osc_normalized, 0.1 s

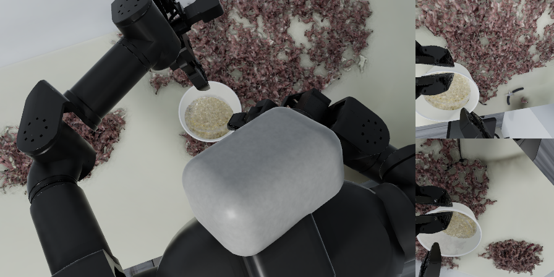R 259 -62 135, 23 43 -87, 73 51 45, 9. L 383 -37 126, -46 -31 -83, -89 8 46, 10. Camera 85 64 1162, 17 -6 -98, -34 -94 0

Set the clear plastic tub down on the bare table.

[-0.001, 0.005, 0.003, 0.000, 0.000, 0.000, 1.00, 0.000, -0.001, -0.003, 0.001, -0.004, -0.001, 1.00]
